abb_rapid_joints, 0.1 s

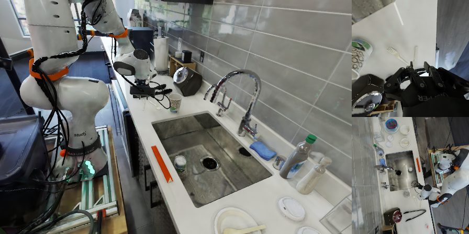R joints 72 9 -18 -146 80 168 -94, 324 376 264, 10 41 -91, -95 32 5, 43. Camera 123 -592 803, 34 75 -57, 93 -37 6
MoveAbsJ [71.7,8.6,-18.0,-145.9,79.9,168.3,-94.1], vmax, fine, tool0;
g_MoveTo 42.6;

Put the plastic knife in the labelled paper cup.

MoveAbsJ [73.6,10.0,-18.0,-146.3,74.4,171.1,-89.1], vmax, fine, tool0;
g_MoveTo 41.8;
